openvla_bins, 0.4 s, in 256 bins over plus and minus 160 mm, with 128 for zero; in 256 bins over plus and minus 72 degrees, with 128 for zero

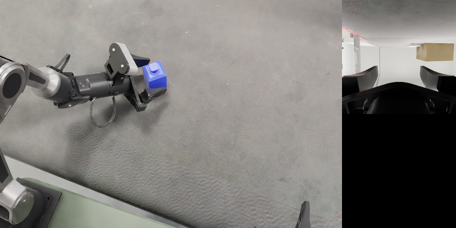R 287 181 621, 21 -79 58, -98 -20 8, 86. L -46 -92 852, 80 -20 56, -45 -82 36, 86. Camera 793, 0 -39 -92

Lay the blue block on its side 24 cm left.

128 128 128 128 128 128 255 128 129 128 128 128 127 255
